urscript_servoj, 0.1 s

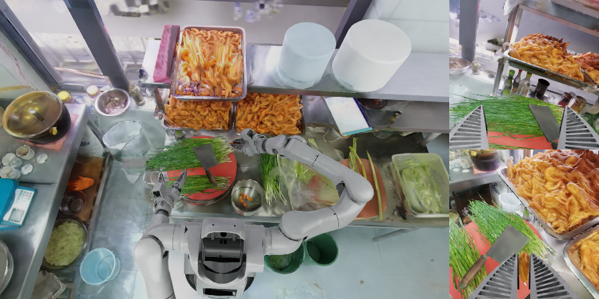R joints 11 -72 -82 -130 81 -47 3, 520 -44 395, 40 57 -72, 85 -52 6, 17. L joints 141 -16 -10 -167 -17 32 -12, 355 251 371, 93 -3 -38, 9 -95 30, 119. Camera -145 6 1602, 46 0 -89, 4 -100 2
servoj([0.1834, -1.2641, -1.4355, -2.2689, 1.4180, -0.8119, 0.0522]) # right
rq_move(219) # right
servoj([2.4575, -0.2846, -0.1819, -2.9166, -0.2960, 0.5562, -0.2080]) # left
rq_move(2) # left

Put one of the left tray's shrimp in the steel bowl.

servoj([0.1690, -1.2991, -1.4455, -2.3248, 1.4629, -0.8505, -0.0078]) # right
rq_move(221) # right
